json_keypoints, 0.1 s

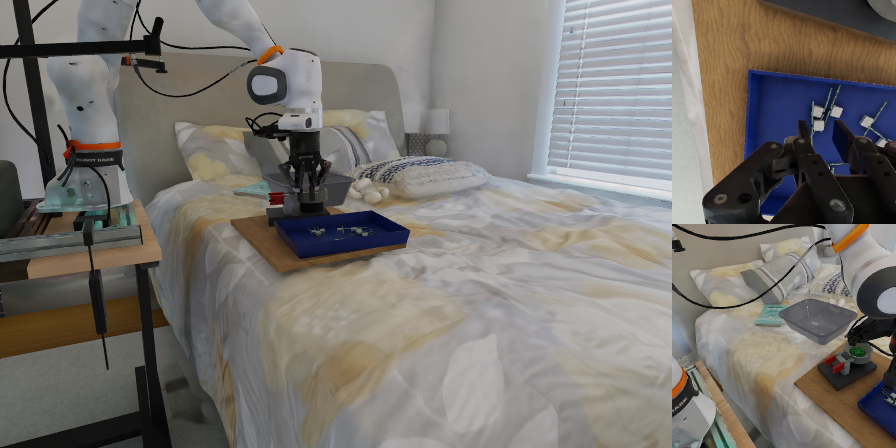R 488 -266 129, 2 3 -100, 99 11 2, 29. Camera 164 -1309 344, 35 90 -25, 93 -36 0
{"arm": {"points": [485.9, -269.7, 248.6, 463.5, -268.5, 128.2, 512.3, -263.1, 129.2]}}

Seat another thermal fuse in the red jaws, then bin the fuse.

{"arm": {"points": [485.9, -292.5, 225.3, 465.1, -293.1, 104.7, 512.9, -287.0, 106.0]}}
